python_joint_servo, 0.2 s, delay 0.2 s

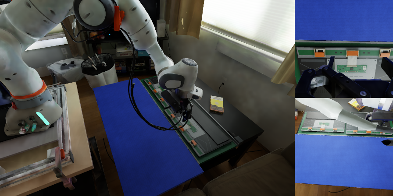R joints -9 59 -5 -91 8 150 -19, 649 -159 190, 0 -1 -100, 0 100 -1, 89. Camera 236 -642 856, 30 69 -66, 92 -40 0
arm.servo_j([-0.154, 1.033, -0.086, -1.585, 0.144, 2.617, -0.340])
arm.gripper.move(0.089)

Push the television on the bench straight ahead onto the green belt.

arm.servo_j([-0.156, 1.038, -0.083, -1.576, 0.145, 2.611, -0.341])
arm.gripper.move(0.088)
